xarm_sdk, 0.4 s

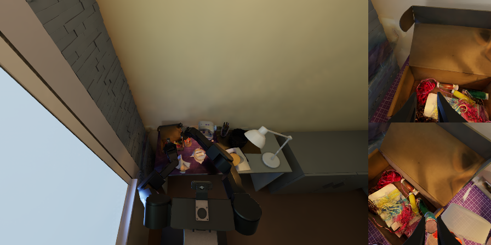R 623 120 155, 39 50 -77, 79 -61 1, 13. L 533 235 147, 84 33 -43, 35 -94 -2, 23. Camera -95 61 1216, 63 3 -78, 3 -100 -2
right.set_servo_cartesian([622.7, 119.6, 155.3, 179.3, -39.8, 53.1])
right.set_gripper_position(107)
left.set_servo_cartesian([533.5, 234.5, 146.8, -176.9, -64.4, 17.8])
left.set_gripper_position(195)

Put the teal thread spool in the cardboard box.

right.set_servo_cartesian([622.6, 134.4, 146.4, 180.0, -40.5, 51.3])
right.set_gripper_position(84)
left.set_servo_cartesian([532.9, 228.1, 143.6, -179.1, -64.2, 19.9])
left.set_gripper_position(197)
